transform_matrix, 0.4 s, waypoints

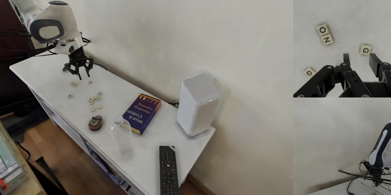R 469 104 55, -1 1 -100, 95 -30 -1, 35. Camera 164 -610 563, 53 48 -70, 65 -76 -3
matrix: 0.297 0.955 -0.008 0.469 0.955 -0.296 0.008 0.104 0.005 -0.010 -1.000 0.055; gripper: 0.035

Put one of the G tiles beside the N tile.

matrix: 0.457 0.889 -0.001 0.491 0.889 -0.457 -0.002 0.096 -0.002 0.000 -1.000 0.028; gripper: 0.034
